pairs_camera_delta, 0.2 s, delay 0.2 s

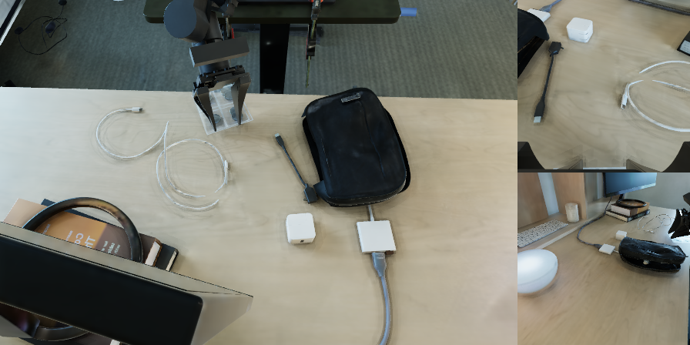R -66 -101 671, 26 95 15, -94 28 -21, 48. Camera 565, 0 -46 -89

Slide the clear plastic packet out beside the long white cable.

position x=-5 y=-24 z=+8 rotation rx=+1.6 ry=+0.1 rz=+0.5 grip=+1
